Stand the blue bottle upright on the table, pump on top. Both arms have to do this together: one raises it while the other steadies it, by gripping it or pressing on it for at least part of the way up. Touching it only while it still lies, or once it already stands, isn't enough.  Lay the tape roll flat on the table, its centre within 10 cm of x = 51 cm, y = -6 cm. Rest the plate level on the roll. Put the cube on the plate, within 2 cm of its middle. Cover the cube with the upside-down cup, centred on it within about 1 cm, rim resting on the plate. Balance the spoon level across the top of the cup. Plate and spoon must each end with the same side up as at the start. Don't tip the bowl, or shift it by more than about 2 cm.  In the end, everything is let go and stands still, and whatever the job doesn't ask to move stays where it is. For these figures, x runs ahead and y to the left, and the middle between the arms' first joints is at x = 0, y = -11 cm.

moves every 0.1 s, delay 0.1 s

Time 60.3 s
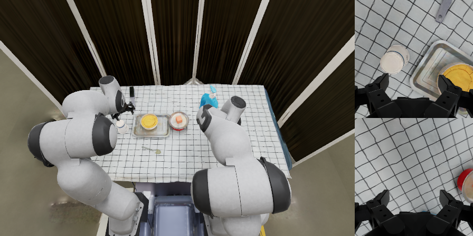C559 R554742371485599508412484544085e539616270 L420747399502600501587498549082e433617303

L471502488
L479507490
L486511492
L491514493
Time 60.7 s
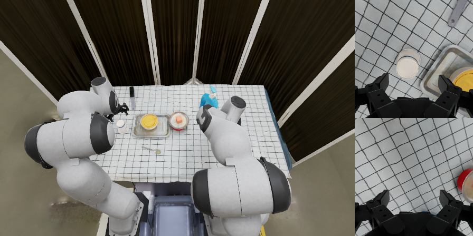C559 R554742371485599508412483544085e539616270 L412747397501600501587498550082e432618303

L493516494
L493516496
L494515497
L495515497
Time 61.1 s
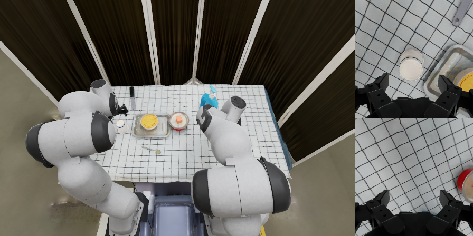C559 R554742371485599508412483544085e539616270 L411750397501600501587499549082e432618304

L496515497
L497514497
L498511497
L498508498
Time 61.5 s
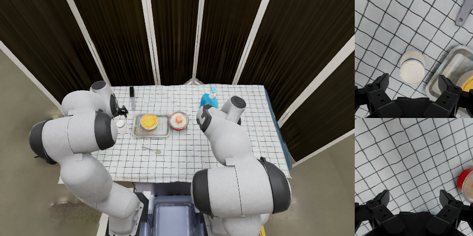C559 R554742371485599508412483544085e539616270 L410753396500600501587499549082e433619306

L499506498
L499504498
L499504498
L499504498
L499504498
L499504498
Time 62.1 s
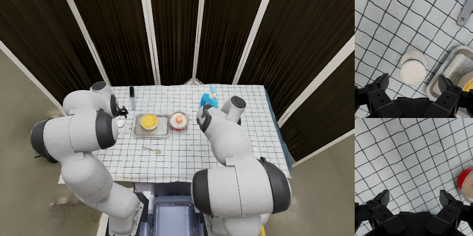C559 R554742371485599508412483544085e539616270 L410754396500600500587500549082e433619307

L500503499
hold
hold
hold
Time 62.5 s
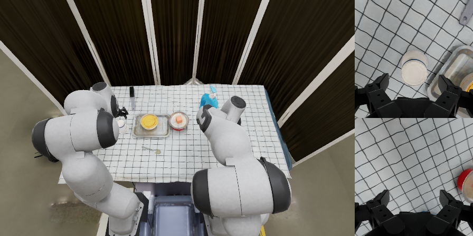C559 R554742371485599508412483544085e539616270 L410755396500600500587500549082e434619308

hold
L501504500
L501509500
L501517500
L501524499
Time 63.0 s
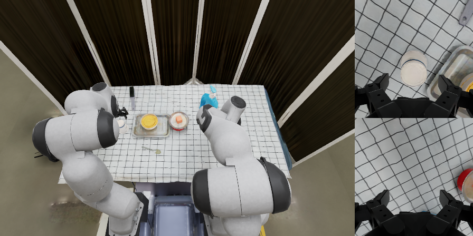C559 R554742371485599508412483544085e539616270 L410756396500600500587499549082e434620308

L500522499
L499518500
L499510501
L499504502
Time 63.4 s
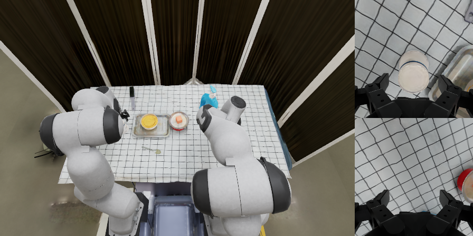C559 R554742371485599508412483544085e539616270 L410762395500600500587500549082e436621313

L500500502
L500498503
L500498503
L500498503
L500498503500500500460
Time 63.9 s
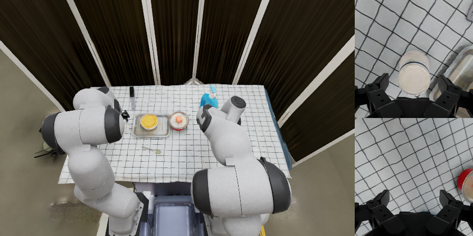C559 R554742371485599508412483544085e539616270 L410763395500600500587500549082e436622314

L500498502500500500460
L500499501500500500460
L500499500500500500460
L500500500499500500460
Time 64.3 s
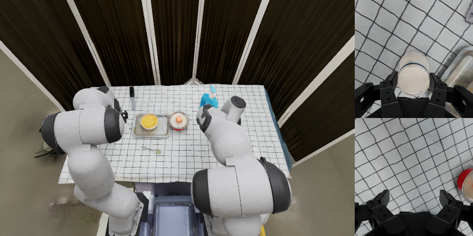C559 R554742371485599508412483544085e539616270 L410762396500600500587500549052e436622314

L500500499499500500460
L500500499499500500460
L500500499499500500460
hold
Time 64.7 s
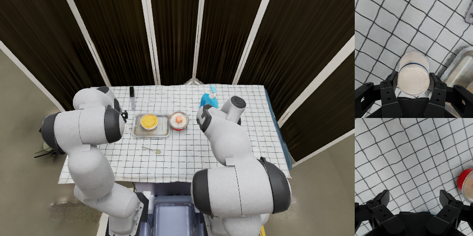C559 R554742371485599508412483544085e539616270 L410762396500600500587500549052e436622314

hold
hold
hold
L499498500
L499495500
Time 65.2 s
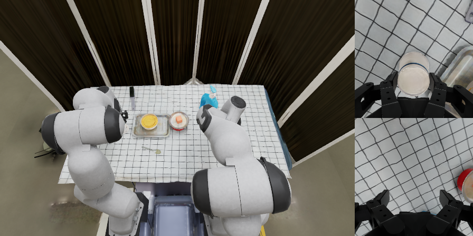C559 R554742371485599508412483544085e539616270 L410762396500600500587500549052e436622314

L499486500
L499477499
L502462499
L506448497
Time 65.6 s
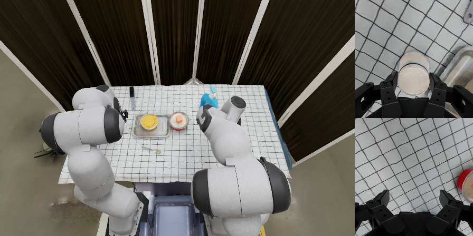C559 R554742371485599508412483544085e539616270 L410760397500600499588501548052e435621312

L521442497
L534442497
L545455497
L550469497
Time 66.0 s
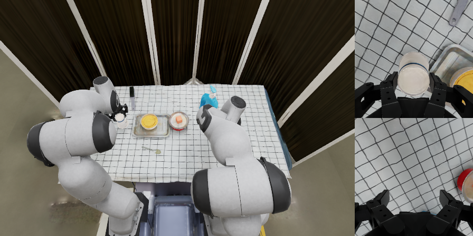C559 R554742371485599508412483544085e539616270 L415746398500600499587500549052e433618303

L552480497
L537489496
L535492497
L536491498
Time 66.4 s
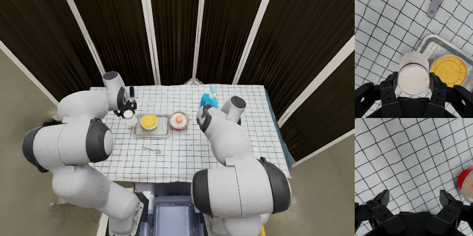C559 R554742371485599508412483544085e539616270 L429740399501600499588499548052e433616298

L541488499
L536488499
L538488500
L539488500
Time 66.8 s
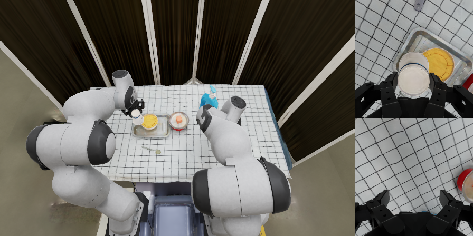C559 R554742371485599508412483544085e539616270 L441739400501600499588499548052e435616298

L542488501
L535490500
L537490501
L538491502
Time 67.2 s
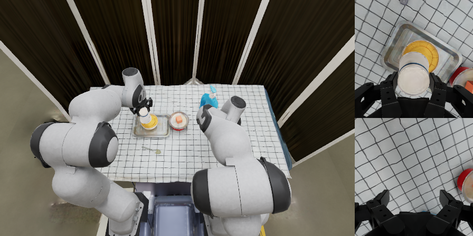C559 R554742371485599508412484544085e539616270 L453736401501600499588499548052e437616298

L543491503
L536493503
L538495504
L540497505
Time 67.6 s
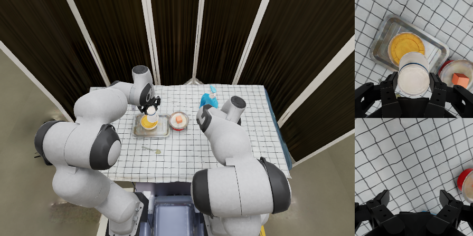C559 R554742371485599508412484544085e539616270 L464733401501600500588499548052e439616298

L545497506
L538498505
L541499506
L542500506
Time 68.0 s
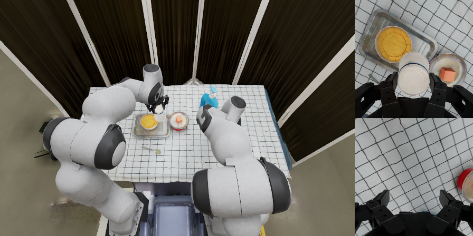C559 R554742371485599508412484544085e539616270 L476732402500600500588500547052e442617300

L547500506
L540501505
L542504505
L540507505
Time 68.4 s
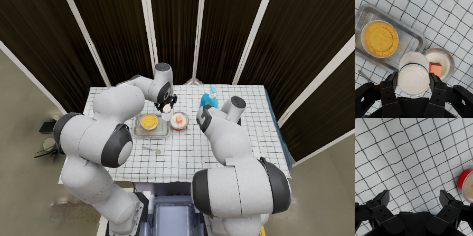C559 R554742371485599508412484544085e539616270 L487731404499600500588501547052e447619303

L539507505
L532506504
L527508504
L522508503
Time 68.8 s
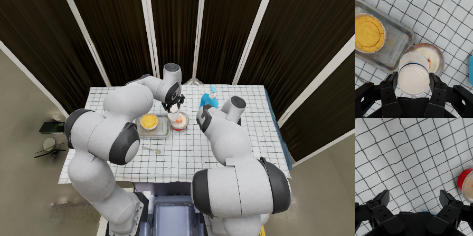C559 R554742371485599508412484544085e539616270 L497733405499600500588501547052e451621307

L519508502500497500490
L518508502500497500490
L515506502501497499490
L512506502501497499490
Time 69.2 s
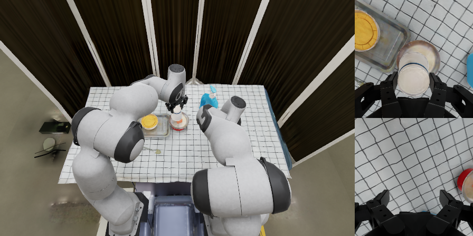C559 R554742371485599508412484544085e539616270 L501736405499600499588502547052e454622309

L509507502501497499490
L508508502501497499490
L508507502501497499490
L508506502502497498490
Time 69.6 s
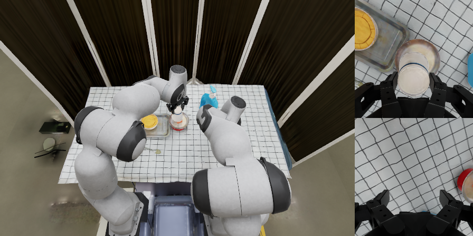C559 R554742371485599508412484544085e539616270 L502738405498600498588503547052e455623310

L508506503502497498490
L508504503502497498490
L507503502502498498490
L507501502502498498490
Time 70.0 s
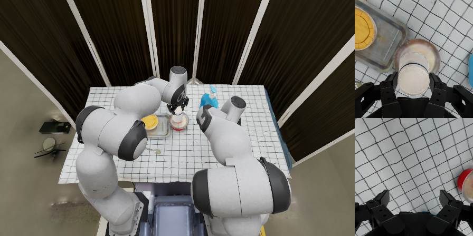C559 R554742371485599508412484544085e539616270 L503740405498600498588503547052e455624311

L507500502502498498490
L507500502502498498490
L507500502502498498490
L506501501
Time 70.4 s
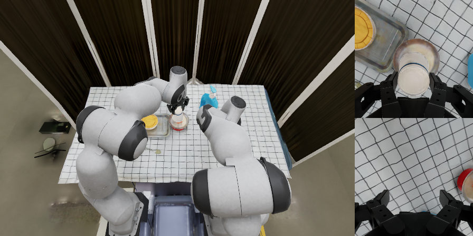C559 R554742371485599508412484544085e539616270 L503740406499600499588502548052e455624311

L503501500
hold
hold
L497500500
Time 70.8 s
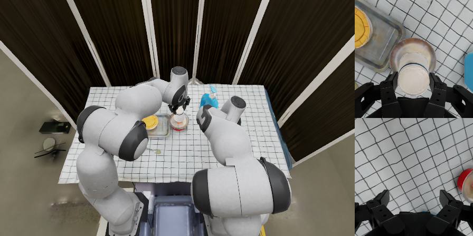C559 R554742371485599508412484544085e539616270 L505740406500600500587500549052e456624311

L498500500
hold
hold
hold
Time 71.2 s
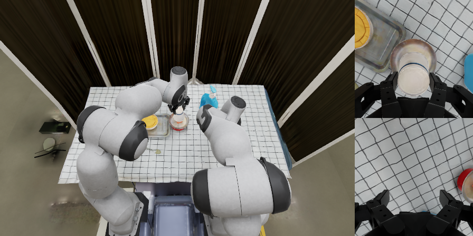C559 R554742371485599508412484544085e539616270 L504740406500600500587500549052e456624311

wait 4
L499504499
L499508499501500501490
L500513499
L500518499502500501490
L500521499
L500522500502500502490
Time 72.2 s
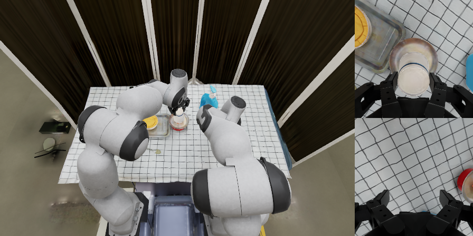C559 R554742371485599508412484544085e539616270 L505743405500600501587500549052e457624311

L500520500
L500517501
L500511502
L499506502
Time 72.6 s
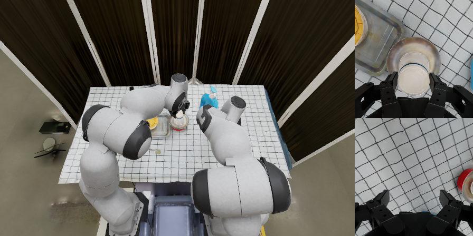C559 R554742371485599508412484544085e539616270 L505749405499600502587500549052e458626313

L499502502
L500501502
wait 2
L499502502
L499504502
L499504502
L499504502
